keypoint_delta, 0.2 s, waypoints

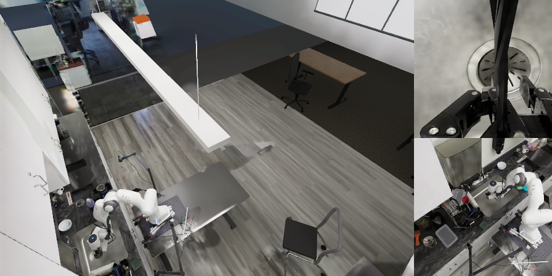R -1078 2328 682, -20 98 -3, 14 0 -99, 30. Camera 2381, 0 72 69, 100 0 0

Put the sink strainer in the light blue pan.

R500500500500500500500500500
